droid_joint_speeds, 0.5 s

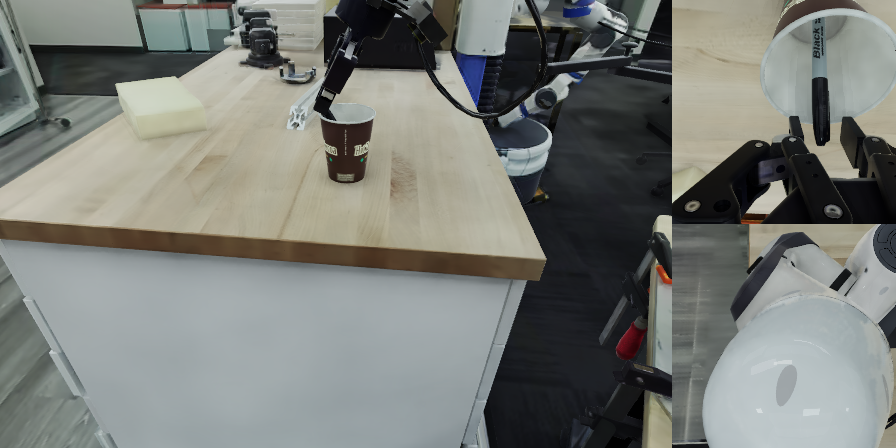R joints 7 10 1 -124 26 157 -45, 646 96 124, 38 22 -90, -51 86 0, 34. Camera 283 612 324, 46 -69 -56, -84 -55 0

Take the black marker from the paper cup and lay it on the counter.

[-0.01, 0.00, 0.01, 0.00, -0.01, 0.00, 0.01, 1.00]
